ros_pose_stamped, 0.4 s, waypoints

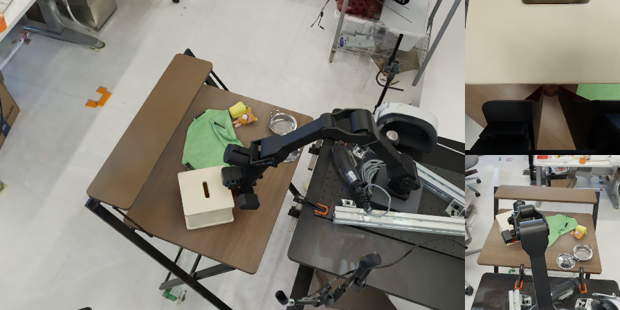R 470 197 56, 36 26 -90, 58 -82 0, 19. Camera 214 801 1297, 21 -50 -84, -92 -39 0
pose: {position: {x: 0.4698, y: 0.1966, z: 0.0563}, orientation: {x: -0.928, y: -0.296, z: -0.217, w: 0.069}}
gripper: {position: 0.0187}

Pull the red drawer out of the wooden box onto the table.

pose: {position: {x: 0.4222, y: 0.1622, z: 0.0552}, orientation: {x: -0.927, y: -0.297, z: -0.217, w: 0.069}}
gripper: {position: 0.0101}
